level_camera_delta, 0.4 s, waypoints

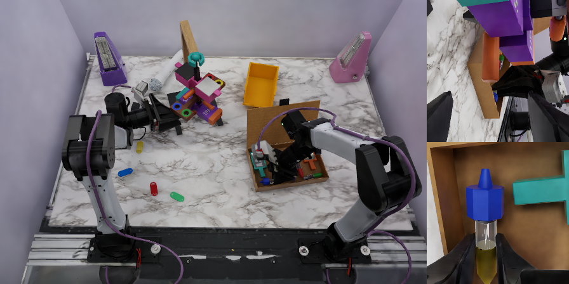R 208 912 388, -54 81 -22, -8 21 98, 13. L -105 826 565, 90 11 42, 19 -97 -15, 52. Camera 936, 1 87 50, 100 -1 0

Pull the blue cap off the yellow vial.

R500456502501500500487 L500500500500500500501
